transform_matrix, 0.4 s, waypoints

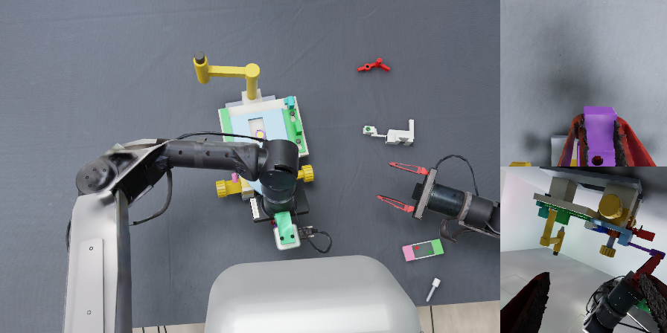R 345 -266 145, 47 86 -20, -87 40 -30, 63. L 294 -26 127, -26 -3 -97, -8 100 -1, 21. Camera 169 47 1035, 26 -3 -97, -10 -99 0
right matrix: 0.172 -0.866 0.470 0.345 -0.313 0.405 0.859 -0.266 -0.934 -0.295 -0.201 0.145; gripper: 0.063
left matrix: -0.963 -0.081 -0.259 0.294 -0.076 0.997 -0.029 -0.026 0.260 -0.008 -0.965 0.127; gripper: 0.021

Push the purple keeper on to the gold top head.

right matrix: 0.173 -0.866 0.470 0.345 -0.313 0.404 0.859 -0.266 -0.934 -0.296 -0.201 0.146
left matrix: -0.967 -0.083 -0.242 0.299 -0.078 0.997 -0.030 -0.025 0.243 -0.010 -0.970 0.126; gripper: 0.000
